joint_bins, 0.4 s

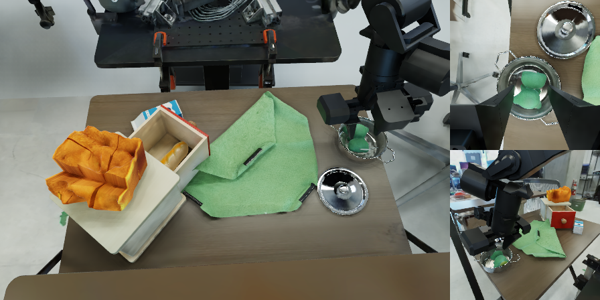R joints 34 148 126 -50 4 27, 474 311 51, 29 12 -95, 13 -99 -9, 46. Camera 776 36 563, -45 0 -89, 0 100 0

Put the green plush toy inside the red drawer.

129 141 136 131 135 147 139
